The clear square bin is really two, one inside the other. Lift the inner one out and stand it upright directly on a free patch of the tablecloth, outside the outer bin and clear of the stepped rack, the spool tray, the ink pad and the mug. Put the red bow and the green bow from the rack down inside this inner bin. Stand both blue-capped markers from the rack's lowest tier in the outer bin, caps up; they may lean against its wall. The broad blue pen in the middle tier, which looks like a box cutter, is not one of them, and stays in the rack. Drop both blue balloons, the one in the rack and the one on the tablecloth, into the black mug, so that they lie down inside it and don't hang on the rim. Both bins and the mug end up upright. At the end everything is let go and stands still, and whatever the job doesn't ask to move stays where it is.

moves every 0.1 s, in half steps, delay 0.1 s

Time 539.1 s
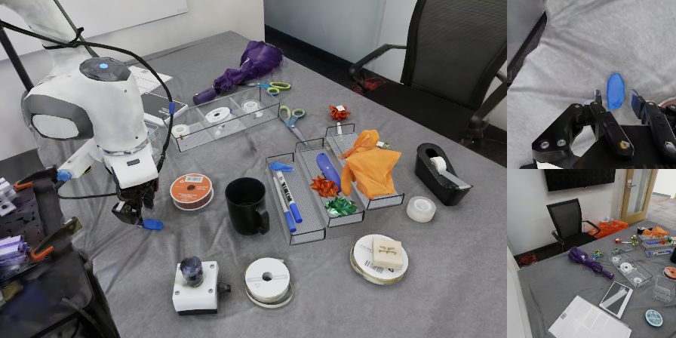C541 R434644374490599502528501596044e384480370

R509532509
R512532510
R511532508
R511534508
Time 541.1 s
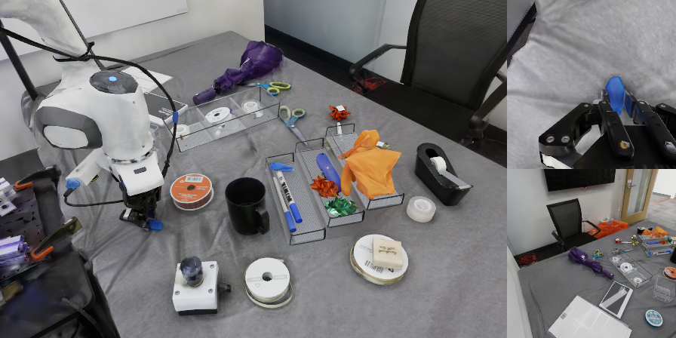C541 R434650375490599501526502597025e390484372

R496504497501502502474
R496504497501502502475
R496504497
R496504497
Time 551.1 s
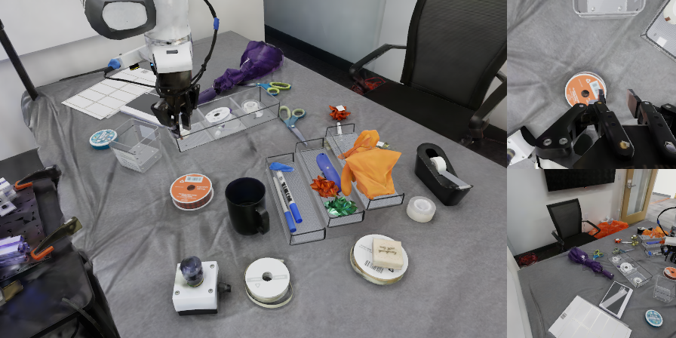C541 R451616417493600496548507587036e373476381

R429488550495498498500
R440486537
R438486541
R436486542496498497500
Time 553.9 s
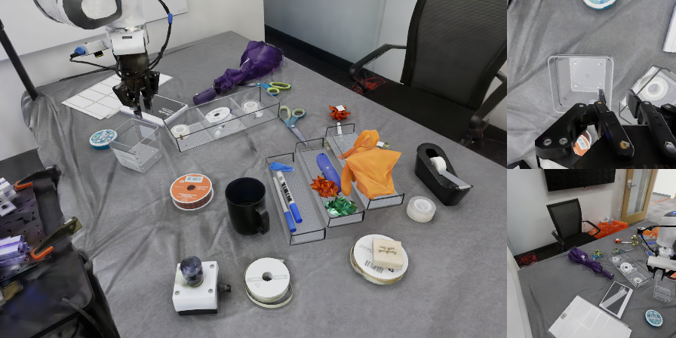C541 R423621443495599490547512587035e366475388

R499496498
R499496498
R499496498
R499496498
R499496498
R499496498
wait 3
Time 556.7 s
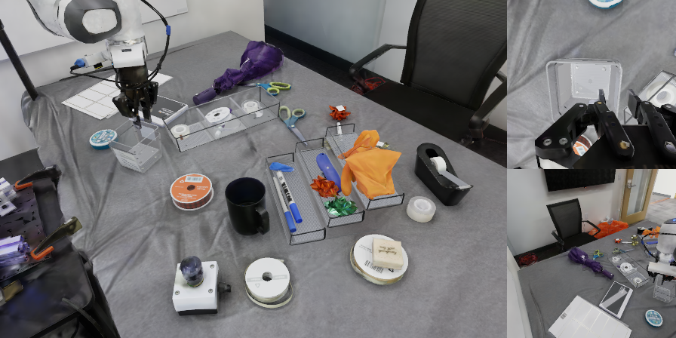C541 R421628441495599489546512588035e369477390

R509514500500500500464
R509512500500500500468
R507510501500500500477
R506506504500500500486
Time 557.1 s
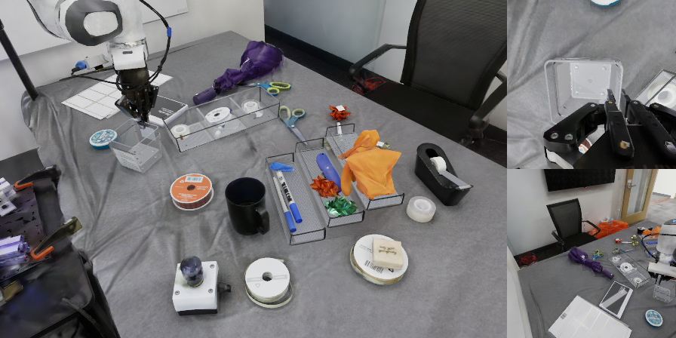C541 R421629441495599489546512588004e369478391

R504502504
R504502503
R504502503
hold
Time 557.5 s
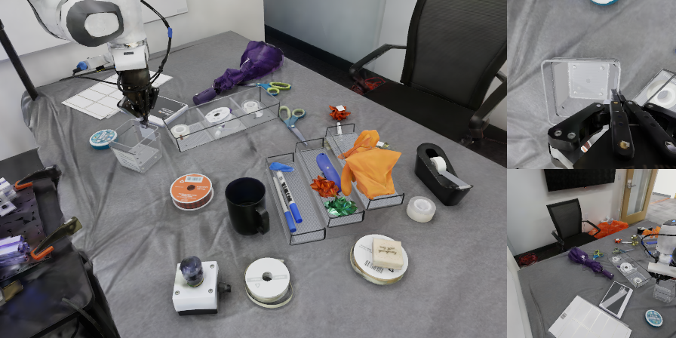C541 R422629441495599490546512588002e370478391

hold
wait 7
R499474498
R499448498
R497402499
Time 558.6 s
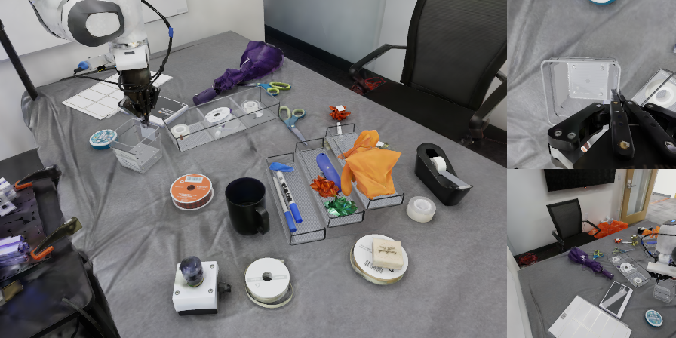C541 R423629442495599490547511588002e369477390

R494358496
R496332479
R488362477
R487368462
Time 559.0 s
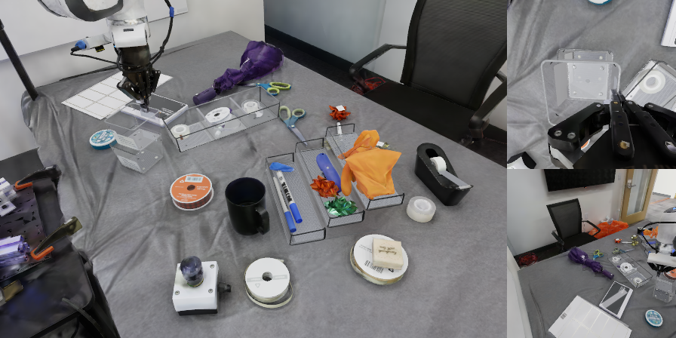C541 R426612442496599488547512588002e363473385

R495414437
R504446415
R510472401503500505497
R501484419503500505497
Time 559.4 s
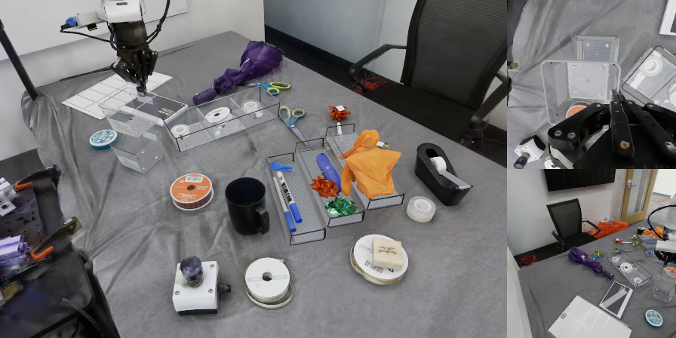C541 R430603433496599488547512587002e358470378

R500488421
R503488422
R508488415
R504486428
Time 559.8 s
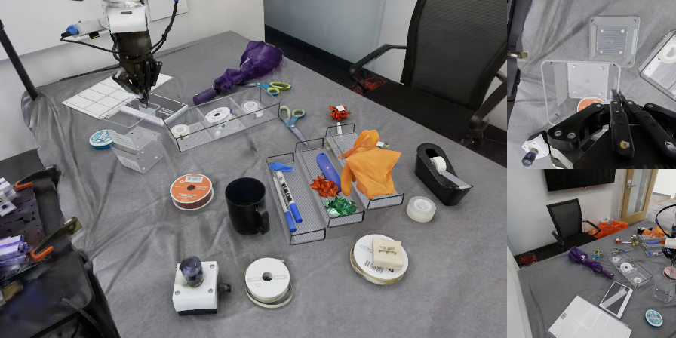C541 R433604422494599488548514587002e357470375

R509486426504496498497
R511486425505496497497
R516488416505496497497
R510488432505496497497
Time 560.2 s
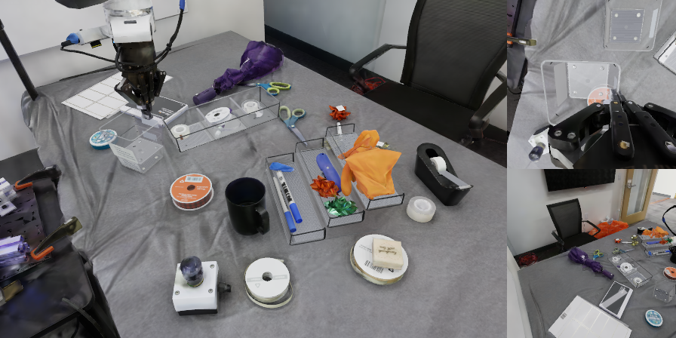C541 R438605411493599487548514587002e358469373

R511488429505496497497
R513488428505496497497
R517488419505496497497
R510488436505496497497
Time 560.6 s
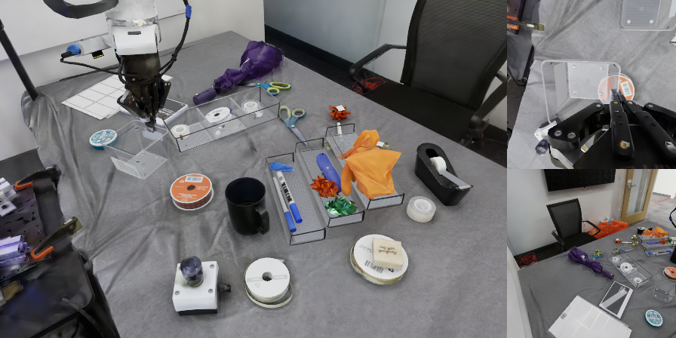C541 R442605399493599488548514587002e358469370

R513490433505496497497
R515492432503496496497
R519494423503496496497
R514494439504496498497
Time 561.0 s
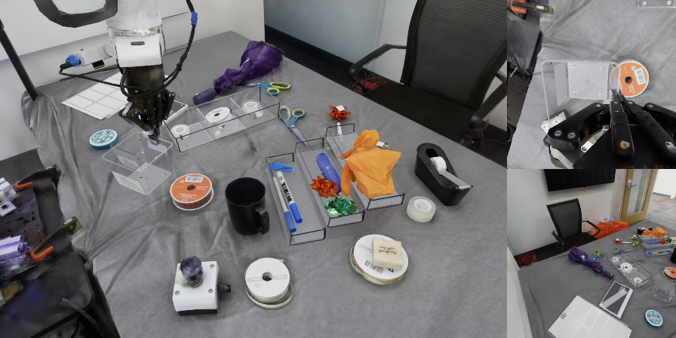C541 R447605388493599488548514587002e359469369

R516506438504496498497
R520518438504496498497
R526528431
R518522448
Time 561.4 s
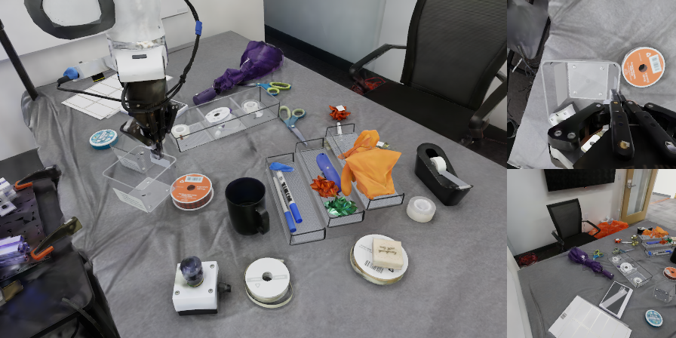C541 R450607378494599488548513587002e362470368

R514542466
R512560483
R509578491
R505566497
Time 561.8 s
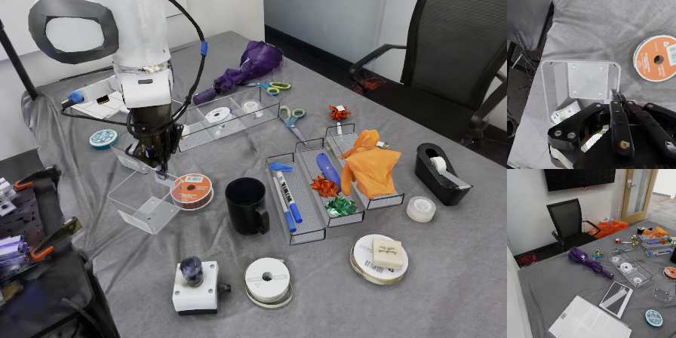C541 R452615372494599487547514587002e368472369

R502564499
R502556504
R504548507506498499497
R504542507505500497497
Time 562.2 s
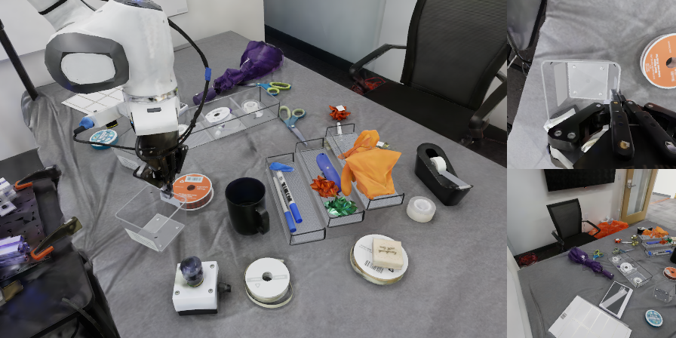C541 R452626371494599487546515587002e376476372

R502530508
R503524510
R503518510506500499497
R504514512506500499497
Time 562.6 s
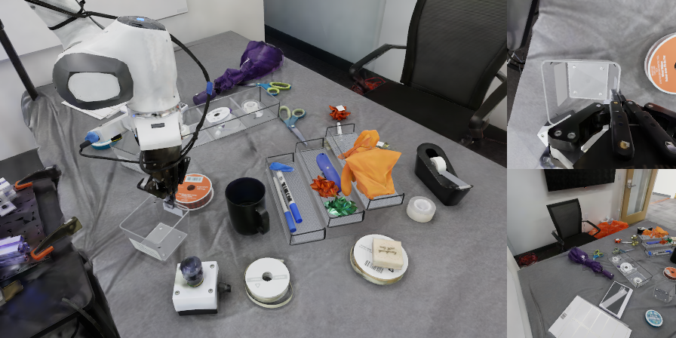C541 R452631371494599487546515587002e380478374

R503508510506500499497
R501508511506500499497
R501508511506500499497
R501510511505500497497
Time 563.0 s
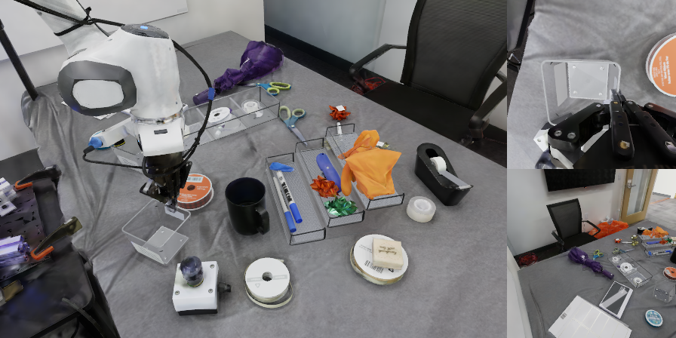C541 R452634371493599487546515587002e382480375

R501506511505500497497
R501502511506500499497
R500502509506500499497
R500502509506500499497
R500502509
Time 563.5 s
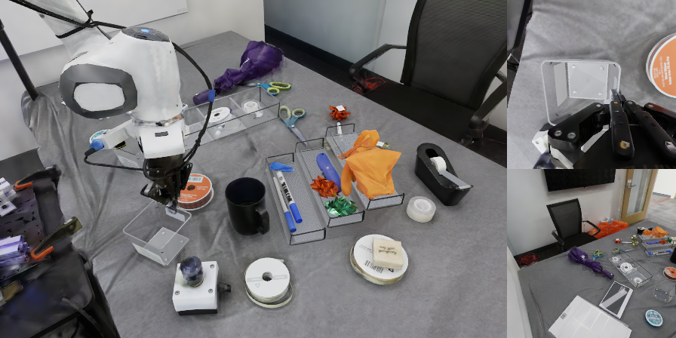C541 R452635371494599487546514587002e383480375

R500502509
R500502509
R500502509
R500502509
R500502509505500497531
R500502509505500497531
R498500510506500499529
